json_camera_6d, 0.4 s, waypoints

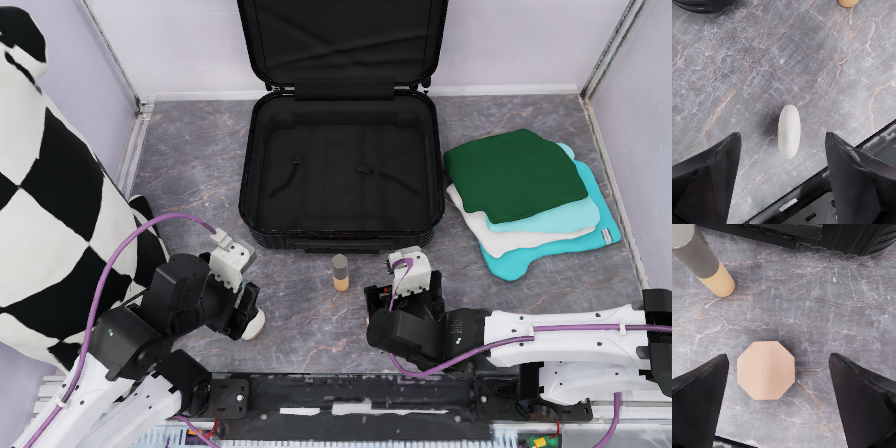R 106 137 901, -21 -44 87, 97 -22 12, 77. L -167 132 869, 45 -19 87, 81 49 -31, 63. Camera 969, -4 -49 -87
{"right": {"position": [0.106, 0.137, 0.901], "rotation": [-0.140, -0.869, -0.475, 0.968, -0.220, 0.118], "gripper": 0.077}, "left": {"position": [-0.167, 0.132, 0.869], "rotation": [0.366, -0.851, -0.377, 0.814, 0.489, -0.315], "gripper": 0.063}}

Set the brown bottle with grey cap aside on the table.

{"right": {"position": [0.152, 0.057, 0.890], "rotation": [-0.169, -0.804, -0.570, 0.954, -0.278, 0.110], "gripper": 0.065}, "left": {"position": [-0.089, 0.121, 0.887], "rotation": [0.337, -0.862, -0.378, 0.841, 0.456, -0.291], "gripper": 0.058}}
